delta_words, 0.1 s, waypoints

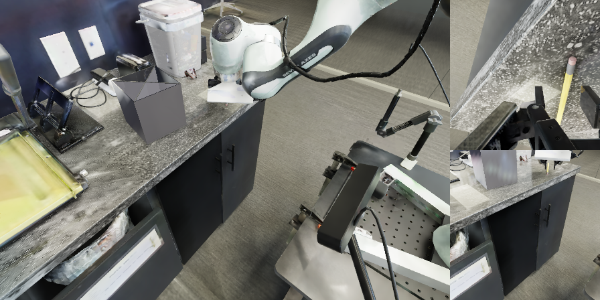R 16 494 754, 4 85 52, -100 1 5, 37. Camera 909, 0 72 69, 100 0 0

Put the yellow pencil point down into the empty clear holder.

R left 9 down 18 away 10 ccw 1 close 1
